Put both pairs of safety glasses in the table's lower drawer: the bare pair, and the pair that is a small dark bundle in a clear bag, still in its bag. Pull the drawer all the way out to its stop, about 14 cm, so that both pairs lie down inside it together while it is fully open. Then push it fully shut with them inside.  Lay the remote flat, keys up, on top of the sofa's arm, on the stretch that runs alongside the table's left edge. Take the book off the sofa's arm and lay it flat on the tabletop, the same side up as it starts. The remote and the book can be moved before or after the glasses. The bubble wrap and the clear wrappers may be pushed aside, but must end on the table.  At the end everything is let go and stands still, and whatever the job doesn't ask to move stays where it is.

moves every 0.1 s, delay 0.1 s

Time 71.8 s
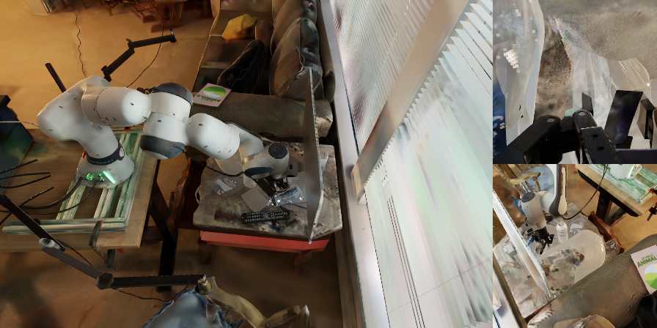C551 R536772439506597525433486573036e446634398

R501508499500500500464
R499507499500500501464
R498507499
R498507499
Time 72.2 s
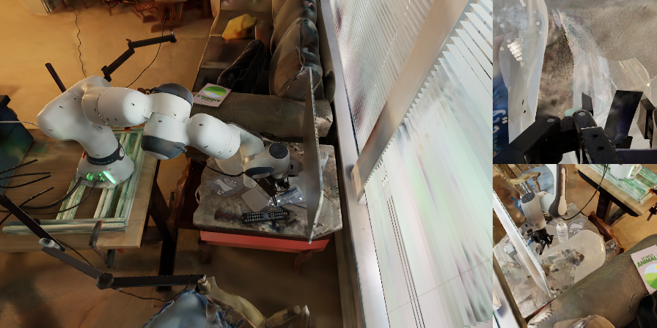C551 R537772439507597525432486572036e446635398

R498507499
R498507499
R498496497
R497486495
R497474494
R496463493
R494451494
R493442495
R489437499500500502490
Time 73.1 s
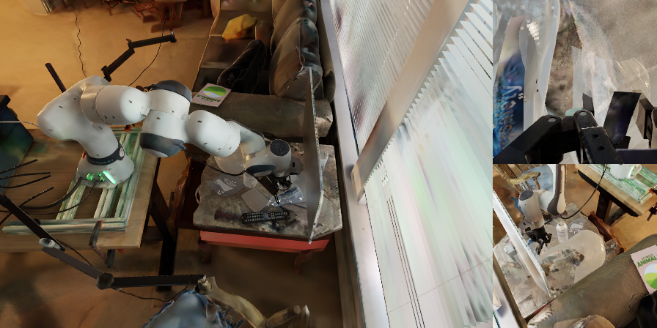C551 R539766438509597524432488572035e446631398

R483438502499500503490
R479439506498501504490
R478440508498502504490
R477439509497502504490
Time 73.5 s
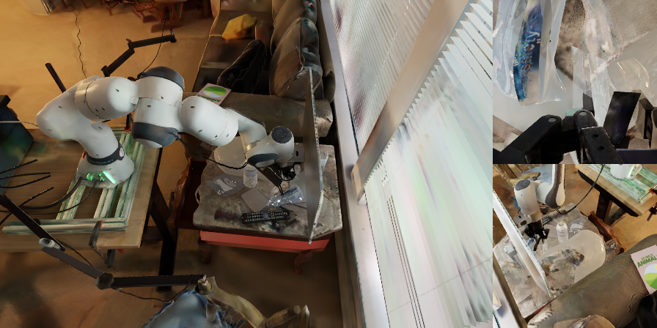C551 R542751439512597522430492571035e443620398

R477439508497502504490
R477440507497503504490
R477440506497503504490
R476456503498503505490
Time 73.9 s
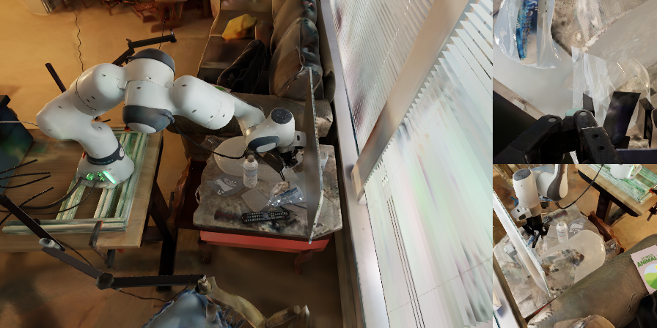C551 R542736442514597519430496571035e439610400

R476471500499503506490
R476485498500503506490
R478492498501503505490
R480494499501503505490
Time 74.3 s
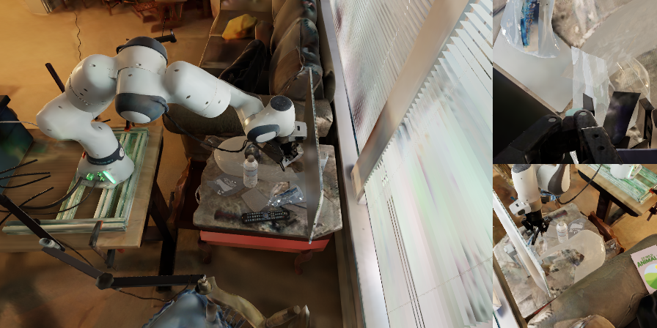C551 R541728443513598517430497571035e437603401

R481493500501503505490e492486502
R485492500501502504490
R489492500
R494494499
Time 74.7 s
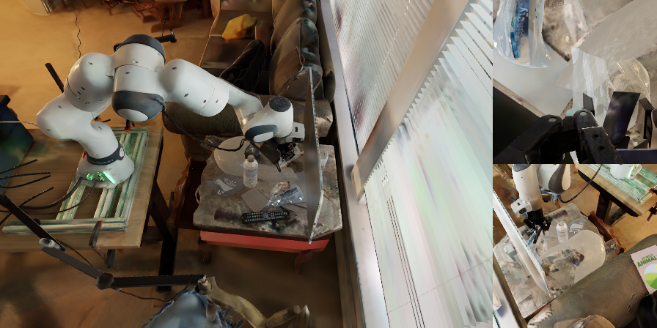C551 R537728443510598518432494573035e435601401

R497498499
hold
R502502501
R503502501
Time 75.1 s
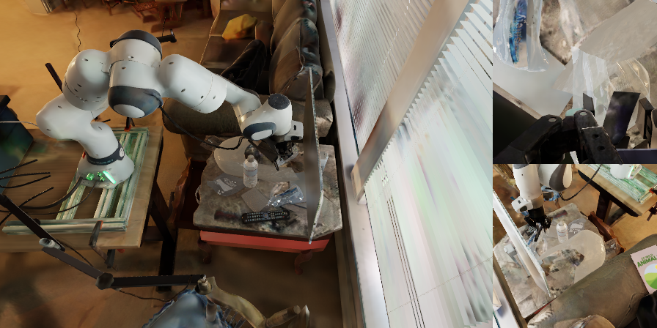C551 R535726442509598517433493574035e434599402

R503502501
R503502501
R504502501
R504502501
R504502501
